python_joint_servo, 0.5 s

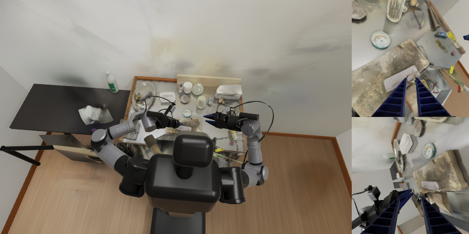R joints -26 -43 -13 -117 -90 81 -29, 405 -129 186, 43 76 -48, -24 -42 -88, 41. L joints -51 66 -41 -123 76 48 51, 394 24 116, 36 -68 -64, -53 -71 47, 20. Camera -190 26 1240, 49 3 -87, 8 -100 1
right.servo_j([-0.453, -0.742, -0.232, -2.045, -1.575, 1.422, -0.515])
right.gripper.move(0.041)
left.servo_j([-0.892, 1.157, -0.714, -2.146, 1.326, 0.836, 0.891])
left.gripper.move(0.020)

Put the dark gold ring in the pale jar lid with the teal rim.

right.servo_j([-0.473, -0.649, -0.154, -2.034, -1.601, 1.389, -0.313])
right.gripper.move(0.040)
left.servo_j([-0.548, 1.135, -0.517, -2.077, 1.820, 0.551, 1.536])
left.gripper.move(0.004)
